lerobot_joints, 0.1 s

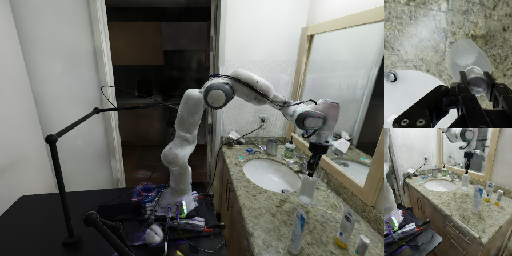R joints -28 16 15 -102 -3 117 -141, 609 -148 196, 0 2 -100, -79 -61 -2, 26. Camera -60 -880 704, 13 94 -33, 99 -13 0
{"j1.pos": -28.1, "j2.pos": 15.9, "j3.pos": 15.4, "j4.pos": -102.3, "j5.pos": -3.0, "j6.pos": 116.6, "j7.pos": -140.8, "grip.pos": 29}

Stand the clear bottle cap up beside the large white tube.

{"j1.pos": -29.8, "j2.pos": 19.7, "j3.pos": 13.7, "j4.pos": -97.0, "j5.pos": -4.7, "j6.pos": 115.0, "j7.pos": -143.8, "grip.pos": 0}
